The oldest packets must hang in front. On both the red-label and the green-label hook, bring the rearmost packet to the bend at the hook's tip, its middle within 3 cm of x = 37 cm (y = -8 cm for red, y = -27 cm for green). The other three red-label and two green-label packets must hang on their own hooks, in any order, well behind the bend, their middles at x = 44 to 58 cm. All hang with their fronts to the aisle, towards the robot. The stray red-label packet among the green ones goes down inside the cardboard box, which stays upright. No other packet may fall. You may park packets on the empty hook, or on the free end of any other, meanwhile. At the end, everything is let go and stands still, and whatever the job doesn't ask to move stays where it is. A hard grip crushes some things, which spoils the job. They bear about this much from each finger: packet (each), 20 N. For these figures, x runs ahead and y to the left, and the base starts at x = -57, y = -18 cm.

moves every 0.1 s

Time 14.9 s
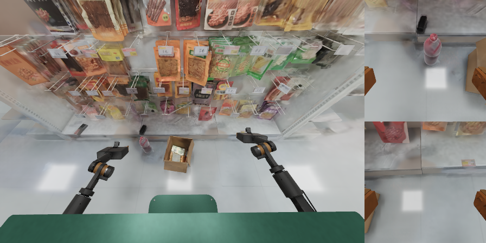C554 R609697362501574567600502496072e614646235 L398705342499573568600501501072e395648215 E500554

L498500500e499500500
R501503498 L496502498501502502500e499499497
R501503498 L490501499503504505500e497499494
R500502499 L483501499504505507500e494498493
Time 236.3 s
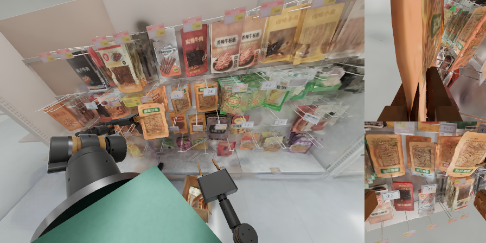C539 R507638339475495597403501475072e527633192 L416615421599490492511536592004e362593357 E549543

L500502496
L500502497
L500501497
L501501498
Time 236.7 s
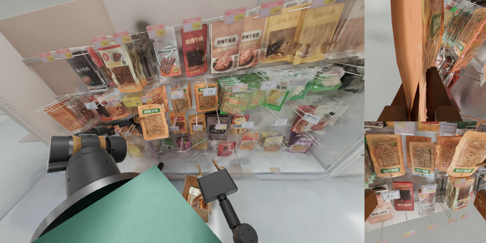C539 R507638339475495597403501475072e527633192 L416616420599490492511536592004e361593356 E549543

L501501498
L500501497
L500501497
L500501498
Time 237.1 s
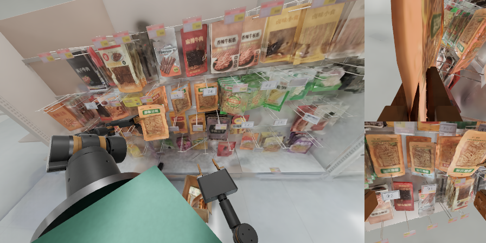C539 R507638339475495597403501475072e527633192 L416616419599490492511537592004e360594355 E549543

L500502498
L500502498
L500501498
L501501497
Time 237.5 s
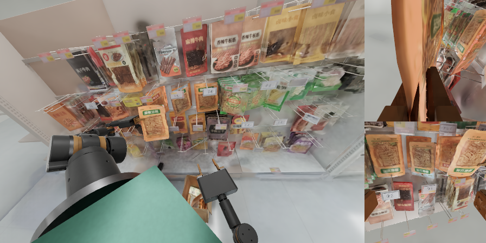C539 R507638339475495597403501475072e527633192 L416617418599490492511537592004e360594354 E549543

L501501498
hold
hold
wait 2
L504502501e501501501
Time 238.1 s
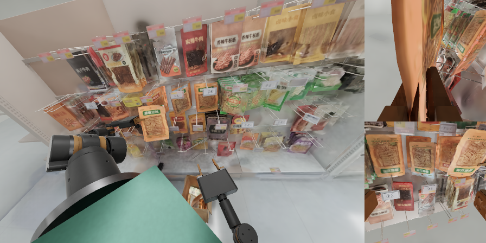C539 R507638339475495597403501475072e527633192 L417617418599490492511537592004e360595354 E549543

L517507504e504504502
L533513507498500500500e508508504
L549516509497500500500e511511506
L565516510e515514507
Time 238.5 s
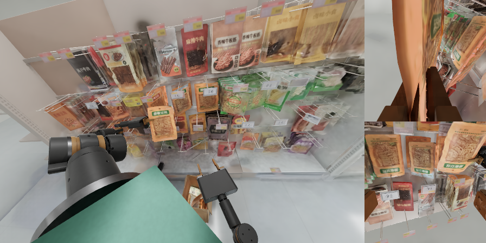C539 R509642338474495597403501474072e530636191 L436627420599491494509539592004e366602354 E549543

L577513508498500500500e518516509
L584508505e520515510
L590500499e523514513
L590494495500501499500e525513514
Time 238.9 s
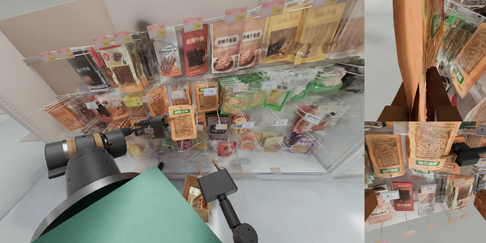C539 R509642338474495597403501474072e530636191 L472631422600492494508541591004e374608359 E549543

L588486490501502499500e527512515
L582479486502502498500e527509515
L570477485503502498500e524506513
L557476485503502499500e521505511
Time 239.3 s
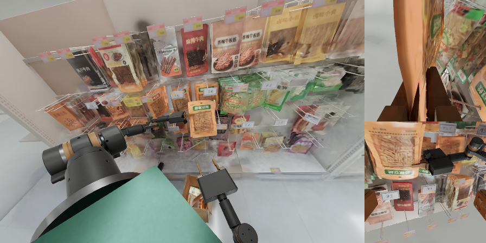C539 R509642338474495597403501474072e530636191 L502625417599491492511538592004e384611364 E549543

L541480488e515503508
L523488492e509501505
L508495497e503500502
L502499499
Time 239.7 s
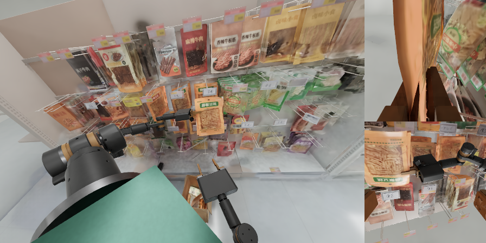C539 R507638339475495597403501475072e527633192 L512615415599491491512537592004e386608368 E549543

hold
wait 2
L500488503501498499500
L500476506501496500500
L500482504
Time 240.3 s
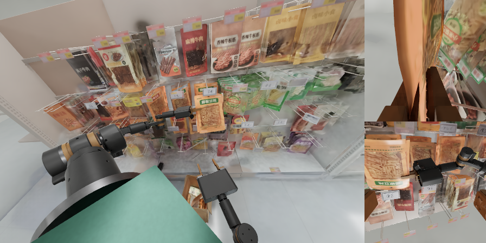C539 R507638339475495597403501475072e527633192 L512609416599490494509536593004e384607368 E549543

L499492502
L499493502
L500493501
L500491504
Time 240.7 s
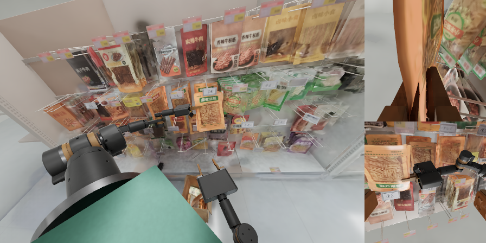C539 R507638339475495597403501475072e527633192 L512606416599490494509537593004e384605369 E549543

L500489506
L501491508
L501493510
L501497509
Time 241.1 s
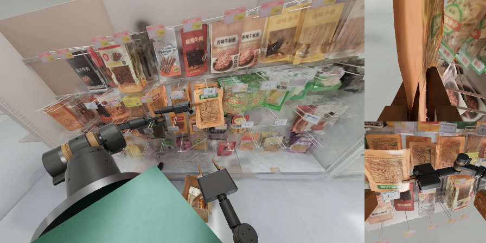C539 R507638339475495597403501475072e527633192 L512603420599491494509536593004e384603371 E549543

L500500506
L500500503
L500502501
L500503501
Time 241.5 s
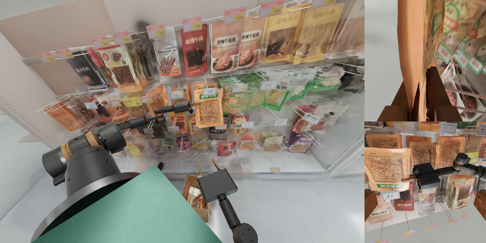C539 R507638339475495597403501475072e527633192 L512603421599491494509536593004e385603372 E549543

L500503501
L500503500
L500502500
L500502500
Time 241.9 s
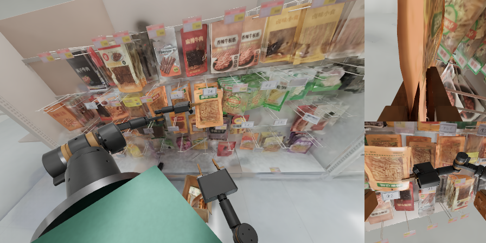C539 R507638339475495597403501475072e527633192 L512604422599491495508536593004e386603372 E549543

L500502500
L500502500
L500502500
L500503500
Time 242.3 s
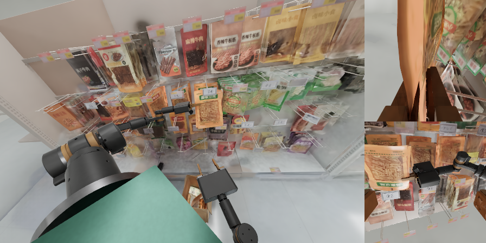C539 R507638339475495597403501475072e527633192 L512605422599491495508536593004e385604371 E549543

L500503500
L500500499500495502500
L500498499500489504500
L499500497500488505500
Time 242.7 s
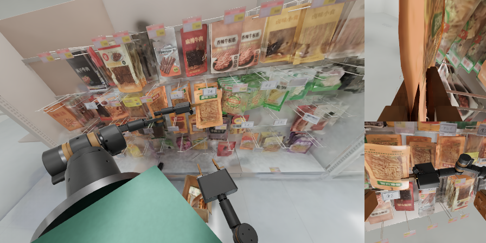C539 R507638339475495597403501475072e527633192 L513605422600494505497536593004e382605368 E549543

L499500496500488505500
L500501497500494503500
L499500497
hold
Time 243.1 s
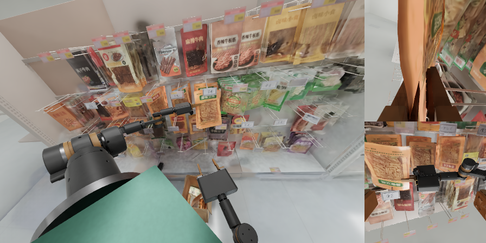C539 R507638339475495597403501475072e527633192 L512605421599498513488536593004e379606365 E549543

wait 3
L502501500500494503500
L503502500500488505500
L501502504500493502500
L501502510
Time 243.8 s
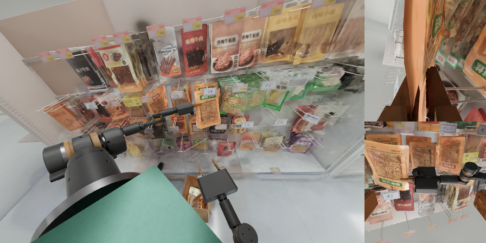C539 R507638339475495597403501475072e527633192 L513605421597502523478534591004e378607363 E549543

L501502514501500500500
L501501514
L500500514501500500500
L500500510
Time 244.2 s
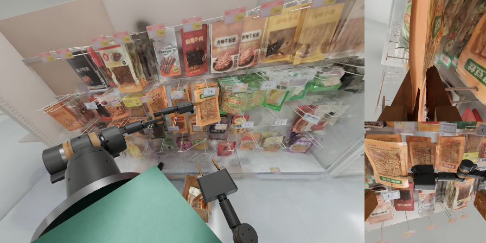C539 R507638339475495597403501475072e527633192 L513606428597501523478534592004e381607365 E549543

L501501510503500500500
L501502513506500500500
L501502514507500499500
L501502513506500499500
